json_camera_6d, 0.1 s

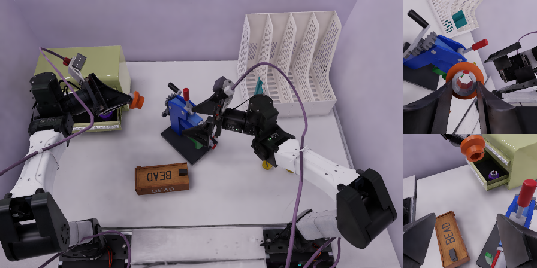R -28 -40 810, -97 -23 13, 26 -75 61, 86. L -211 -100 817, 79 -43 44, 44 -11 -89, 32. Camera 952, 2 -51 -86
{"right": {"position": [-0.028, -0.040, 0.810], "rotation": [0.041, -0.622, -0.782, 0.257, -0.750, 0.609], "gripper": 0.086}, "left": {"position": [-0.211, -0.100, 0.817], "rotation": [-0.431, -0.897, -0.098, 0.437, -0.112, -0.893], "gripper": 0.032}}

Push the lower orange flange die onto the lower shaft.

{"right": {"position": [-0.032, -0.044, 0.800], "rotation": [0.063, -0.615, -0.786, 0.252, -0.752, 0.609], "gripper": 0.086}, "left": {"position": [-0.142, -0.079, 0.803], "rotation": [-0.362, -0.932, 0.025, 0.208, -0.107, -0.972], "gripper": 0.017}}
